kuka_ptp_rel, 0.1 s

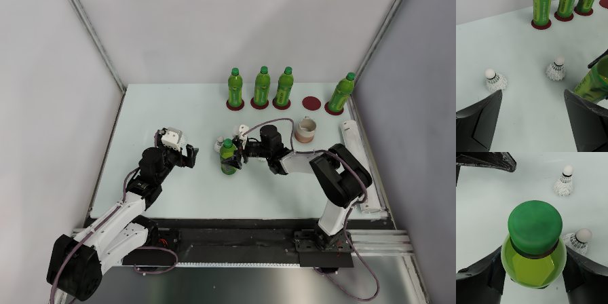R joints 34 101 45 40 -45 -12, 297 38 121, 16 97 -20, 99 -17 0, 65. L joints -22 50 21 16 0 0, 300 185 175, 91 -37 -21, -38 -93 0, 85. Camera -178 4 939, 51 3 -86, 1 -100 -2

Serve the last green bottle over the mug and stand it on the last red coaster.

R: PTP_REL {A1 -0.01, A2 -0.75, A3 0.45, A4 -1.16, A5 -0.01, A6 0.00}
R: GRIP(24.3)
L: GRIP(85.6)
